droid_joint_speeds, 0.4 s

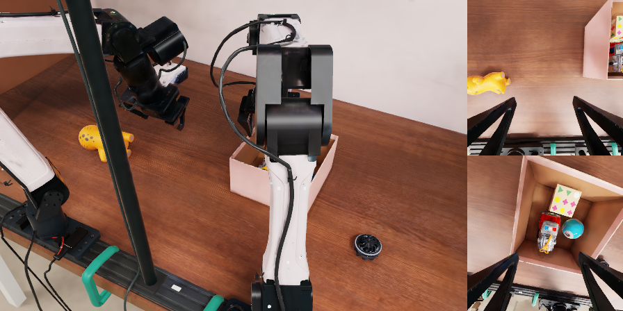R joints 28 111 98 -72 2 10, 346 -75 152, 11 1 -99, 29 -96 2, 87. L joints -29 75 62 -59 -10 -27, 260 140 173, 35 0 -94, 0 -100 0, 85. Camera -318 -332 717, 66 35 -66, 46 -89 0

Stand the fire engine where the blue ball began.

[0.02, 0.00, -0.12, 0.14, 0.03, 0.25, 0.11, 0.00, 0.00, 0.00, 0.00, 0.00, 0.00, 0.15]
